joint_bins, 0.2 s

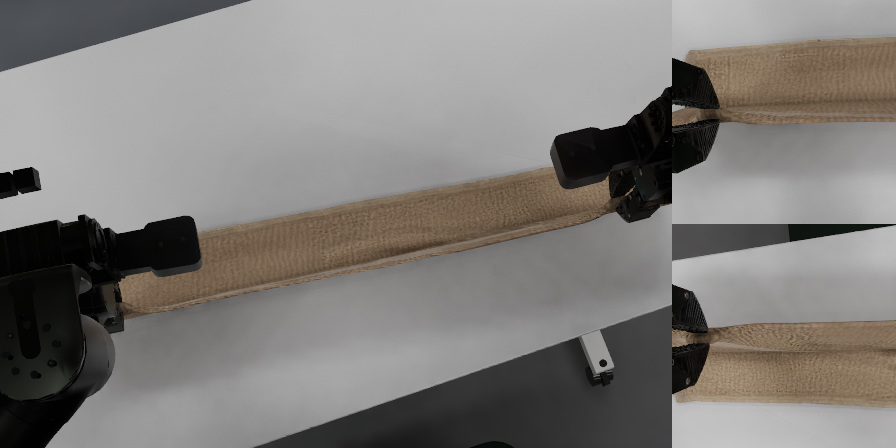R joints -20 -65 29 -113 25 37 86, 400 -394 110, 3 -1 -100, 100 -9 3, 9. L joints -47 44 -58 -108 -39 48 -95, 456 205 109, 5 -2 -100, -99 10 -6, 9. Camera 147 41 1084, 32 -10 -94, -31 -95 0

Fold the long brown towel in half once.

96 144 144 160 134 114 149 0 103 117 114 159 147 119 125 0
